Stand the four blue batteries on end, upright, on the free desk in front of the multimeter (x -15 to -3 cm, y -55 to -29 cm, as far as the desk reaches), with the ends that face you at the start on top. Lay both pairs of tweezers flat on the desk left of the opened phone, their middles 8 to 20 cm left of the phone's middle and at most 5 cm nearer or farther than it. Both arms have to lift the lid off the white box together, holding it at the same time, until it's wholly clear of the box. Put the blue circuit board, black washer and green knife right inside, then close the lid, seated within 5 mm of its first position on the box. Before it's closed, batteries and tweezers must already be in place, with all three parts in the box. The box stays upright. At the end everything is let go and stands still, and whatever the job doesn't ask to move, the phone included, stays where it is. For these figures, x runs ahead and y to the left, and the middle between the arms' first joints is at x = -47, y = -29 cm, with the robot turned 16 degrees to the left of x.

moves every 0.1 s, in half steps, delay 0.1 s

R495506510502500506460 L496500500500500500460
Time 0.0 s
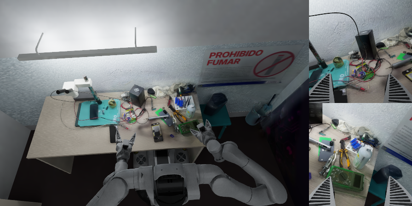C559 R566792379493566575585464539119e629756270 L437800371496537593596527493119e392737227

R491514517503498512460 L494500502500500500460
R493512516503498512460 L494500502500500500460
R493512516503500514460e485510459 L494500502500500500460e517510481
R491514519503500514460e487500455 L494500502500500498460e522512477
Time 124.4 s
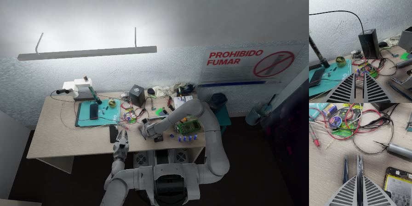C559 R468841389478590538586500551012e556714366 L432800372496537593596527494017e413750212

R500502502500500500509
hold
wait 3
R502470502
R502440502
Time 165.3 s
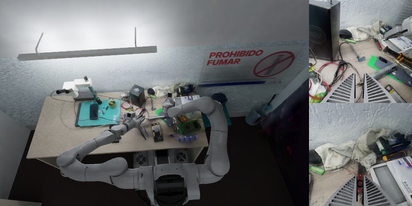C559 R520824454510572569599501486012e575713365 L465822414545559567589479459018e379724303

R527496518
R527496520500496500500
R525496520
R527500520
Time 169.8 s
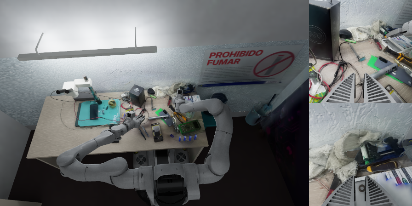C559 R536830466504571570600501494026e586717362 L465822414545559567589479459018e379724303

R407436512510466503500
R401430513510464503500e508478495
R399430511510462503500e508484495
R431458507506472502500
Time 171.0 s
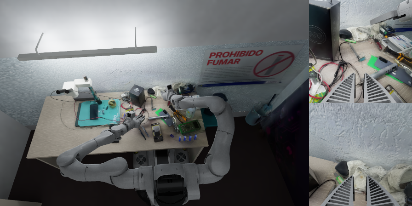C559 R504814470470563572593502537027e586714362 L465822414545559567589479459018e379724303

R474522500502486500500
R480520499502490500500
R480524499502490500500
R478524500502488500500
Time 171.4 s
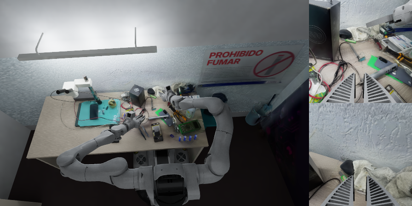C559 R500818470464562570589502545027e585718363 L465822414545559567589479459018e379724303

R476526500502486500500
R476526500504486500500
R484520499502490500500
R482518499502490502500
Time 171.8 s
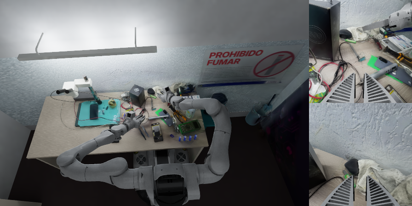C559 R496822471459561568586501551027e584721363 L465822414545559567589479459018e379724303

R478520500504488500500
R478526500504488500500
R476524500502488500500e494536500
R482520499502490500500
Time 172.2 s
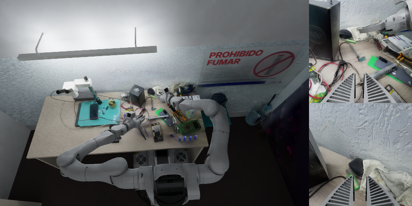C559 R492825471453559566581500558027e582726364 L465822414545559567589479459018e379724303

R488522497500494502500
R488522499500494500500
R484518501502492500500
R482516499502492500500
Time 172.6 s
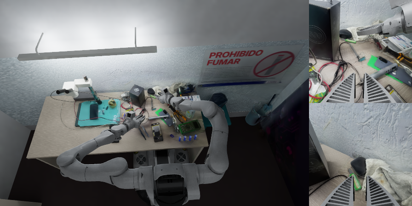C559 R490829472450559564579500561027e581730363 L465822414545559567589479459018e379724303

R484516497502492502500
R484512499502494502500
R488512499502494500500
R488508499
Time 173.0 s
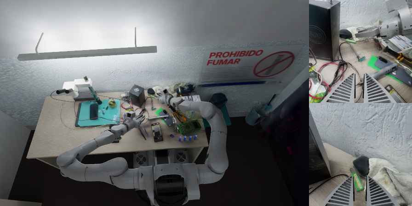C559 R489831472448558563577500564027e580733363 L465822414545559567589479459018e379724303

R490508499
R492510499
R494510500
R494510500
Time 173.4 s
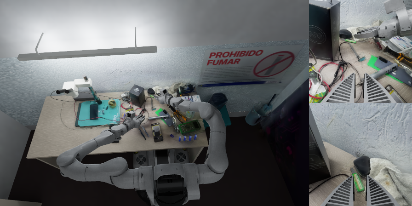C559 R488832473448558562577500564027e578735363 L465822414545559567589479459018e379724303

R492510497
R492508497
R492506499
R492506499
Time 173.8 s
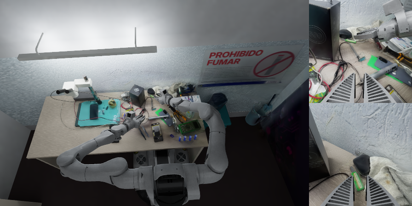C559 R488834473448558562576500564027e578736363 L465822414545559567589479459018e379724303

R492506497
R490506497
R490504499
R492506499
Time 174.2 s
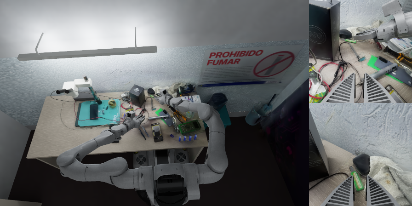C559 R488835473448558562576500565027e577737363 L465822414545559567589479459018e379724303

R492506499
R492508497
R494508498
R494506498
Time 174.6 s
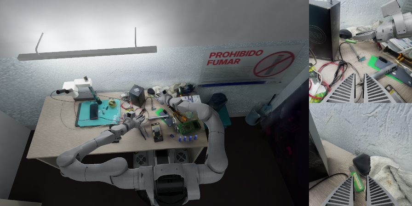C559 R487836474447558563576500565027e576739363 L465822414545559567589479459018e379724303

R494506498
R494504496
R496504496
R496504496
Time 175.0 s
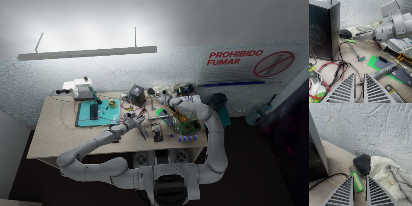C559 R487836474447557562576500565027e576739363 L465822414545559567589479459018e379724303

R496504496
R496504496
R498502496
hold
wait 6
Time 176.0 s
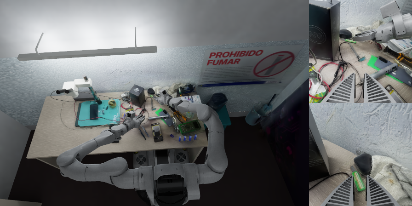C559 R487836473447558562576500565027e576739363 L465823414545559567589479459018e379724303

R500506502500498500495
R502512500500498500495
R502518500500500500495
R500522498500500500495
R502524498500500500495
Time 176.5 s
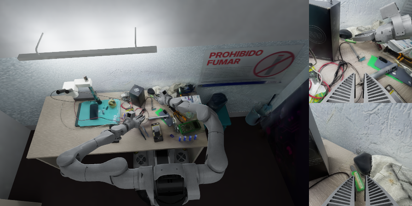C559 R486837474446557562575500566020e576741363 L465823414545559567589479459018e379724303

R502524496498500498495
R504524494498502498495
R502518496498502498495
R502512498500500500495
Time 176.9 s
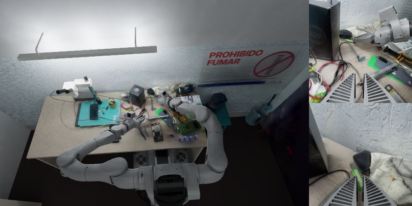C559 R486840474446557562575500566011e575743362 L465823414545559567589479459018e379724303

R502508500
R500508496498504500500
R501506492498508498500
R499506490498512498500
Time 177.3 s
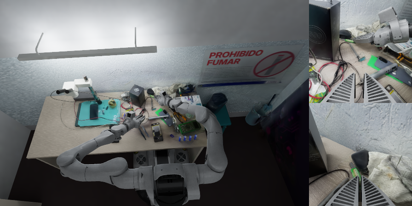C559 R486841474447557563576500565003e574744362 L465823414545559567589479459018e379724303

R497506488498514500500
R495506486498514500500
R495506486498514500500
R495506486498512500500
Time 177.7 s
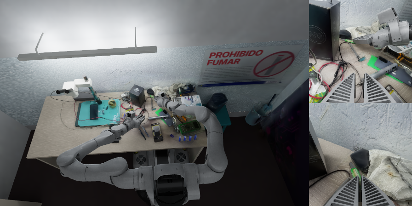C559 R486841472453557568582499557003e574742363 L465823414545559567589479459018e379724303

R495506486498512500500
R495506490498508500500
R497506492e502510498
R498494494e508500499
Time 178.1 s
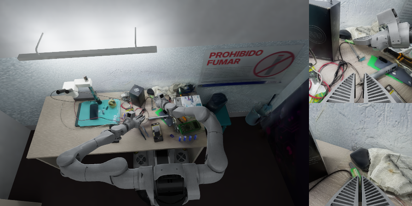C559 R485841471457557570585500552003e573742363 L465823414545559567589479459018e379724303

R506486496
R506480502498494498525
R503480508496488496525
R505480510492478493515
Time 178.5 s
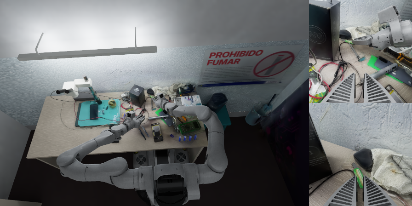C559 R484839469455559568584501555019e575740363 L465823414545559567589479459018e379724303

R507478513489470491500
R509482515494482494500
R507488513500496496500
hold
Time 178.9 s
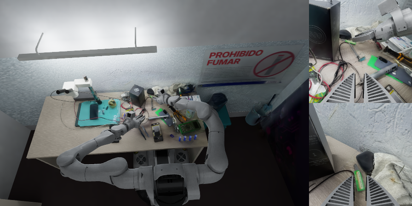C559 R485836470449564557575501566027e575737364 L465823414545559567589479459018e379724303

hold
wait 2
R500510506
R497520510
R496522502
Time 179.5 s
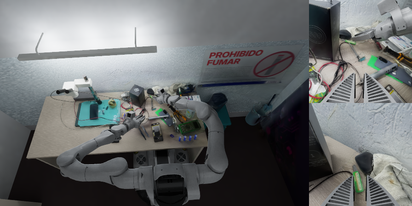C559 R485836472449564558575500566027e574737364 L465823414545559567589479459018e379724303

R498518498
R498518498
R498516498
R498514496
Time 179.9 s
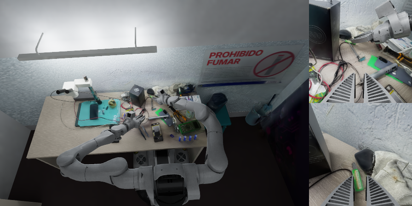C559 R485840472450564558575500566027e572740364 L465823414545559567589479459018e379724303

R498508498
R496506500
R496504500
R496504498
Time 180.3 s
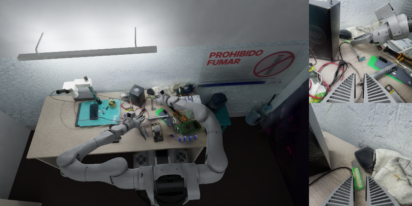C559 R485841472450565557575500566027e572741363 L465823414545559567589479459018e379724303

R498504498
hold
hold
hold
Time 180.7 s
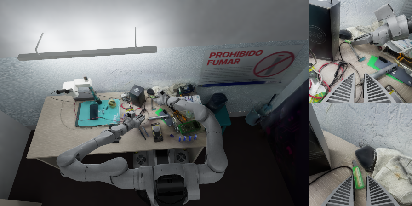C559 R485842472450565557575500566027e571742363 L465823414545559567589479459018e379724303

R498500502502500500495
R498500502500500500495
R500500500500500500495
R500502498500500500495
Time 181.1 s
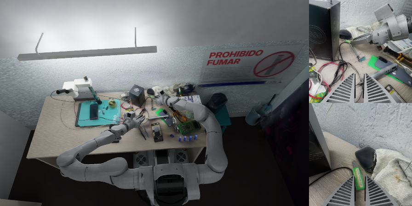C559 R484842472449564558575500566021e571742363 L465823414545559567589479459018e379724303

R500502498500500500495
R502500500500500500495
R502500500500500500495
R500500500500500500495
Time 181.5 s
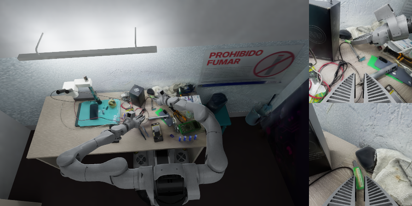C559 R484842472449564558575500566018e571742363 L465823414545559567589479459018e379724303

R500492500500500500508
R500484500
R502458502
R502436504
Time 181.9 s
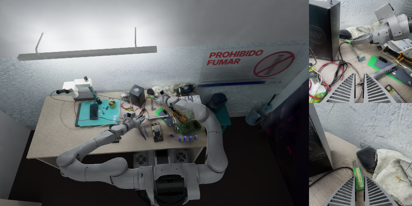C559 R484839471449564557575500567018e573739364 L465823414545559567589479459018e379724303

R504450506
R502476506
R500494504
hold
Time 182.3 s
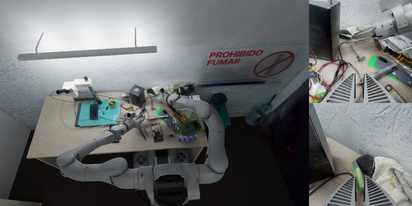C559 R485833471449564557575499567018e574734364 L465823414545559567589479459018e379724303

R500496502
R498496500
R498496502
hold
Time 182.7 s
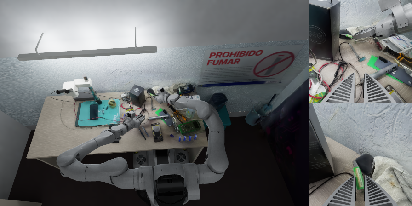C559 R485833472449564557575500566018e574734364 L465823414545559567589479459018e379724303

hold
hold
hold
hold
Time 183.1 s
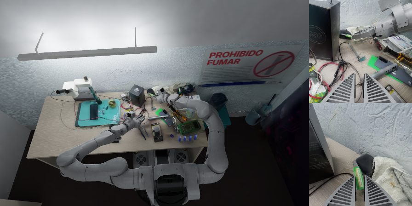C559 R485833472449564557575500566018e574734364 L465823414545559567589479459018e379724303

hold
hold
hold
hold
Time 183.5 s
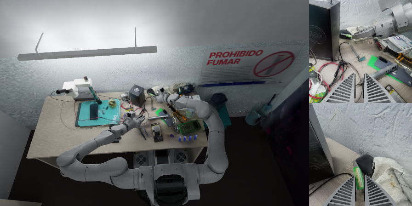C559 R485833472449564558575500566018e574734364 L465823414545559567589479459018e379724303

hold
hold
hold
hold
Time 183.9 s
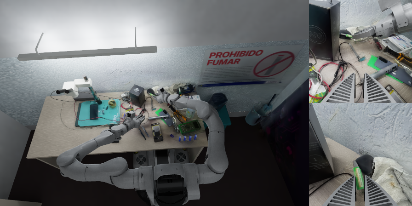C559 R485833472449564558575500566018e574734364 L465823414545559567589479459018e379724303

hold
hold
hold
hold
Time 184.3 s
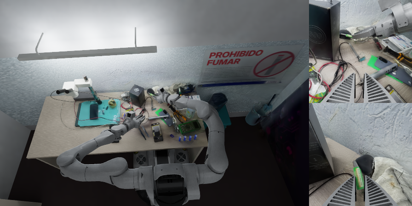C559 R485833472449564558575500566018e575733364 L465823414545559567589479459018e379724303

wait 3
R519486491500508500500
R535472484500516502500
R562446474502528504500
R582432470502536506500
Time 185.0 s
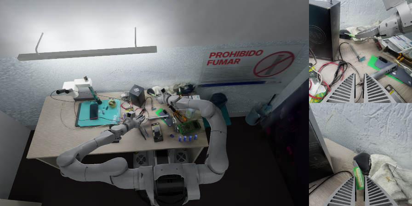C559 R491829468456564563582500558018e582728363 L465823414545559567589479459018e379724303

R591424464502538506500
R595424464502540506500e585470466
R568452475500528504500e560492472
R545480485500516502500
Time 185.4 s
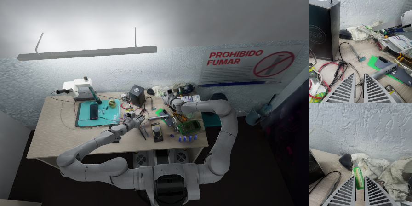C559 R506817462469563571593503538018e594720359 L465823414545559567589479459018e379724303

R533494486500512500500
R527490488500512502500
R529492488500512502500
R531494490500512502500
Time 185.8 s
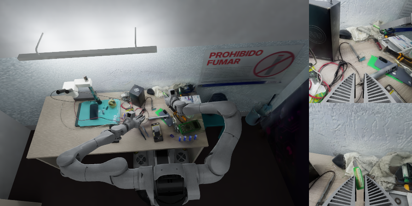C559 R513814459476563574596503529018e598720357 L465823414545559567589479459018e379724303

R523498492500510500500
R523506492500508500500
R525512488500508500500e513516493
R531516486500510500500e513518491
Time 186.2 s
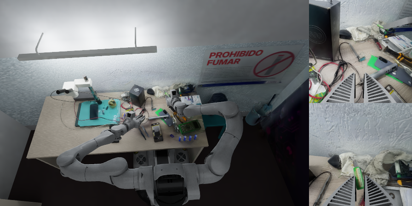C559 R517814458480563575597503523018e600720356 L465823414545559567589479459018e379724303

R527518486500510500500
R523514488500508500500
R525520486500508498500
R525522488500508498500
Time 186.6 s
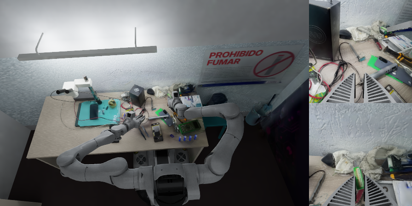C559 R521816456484563576598503517018e602722355 L465823414545559567589479459018e379724303

R525526486498508498500
R525524486498508498500
R519518487500506500500
R519518487500506500500
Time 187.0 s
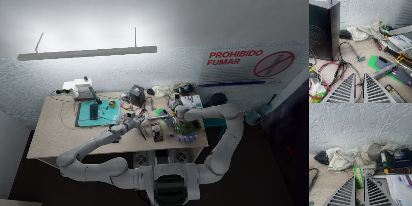C559 R525820454489563577599502512018e602724355 L465823414545559567589479459018e379724303

R523522488498508500500e496500502
R525524486498510498500e494498504
R521518487500508498500
R515514491
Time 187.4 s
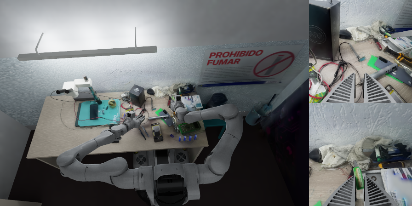C559 R530823452494564577600502507018e602724355 L465823414545559567589479459018e379724303

R517520487500506500500
R521520487500508500500
R525526484498508498500e492496505
R525524484498508498500e487492507
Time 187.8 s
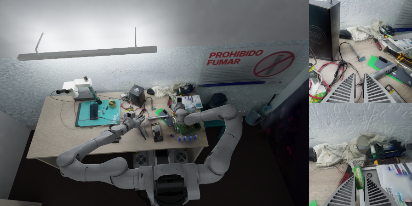C559 R533826451498564577600501502018e601726355 L465823414545559567589479459018e379724303

R511508493
R513510493500506500500
R523518488500508498500
R525526484500510498500e487496507
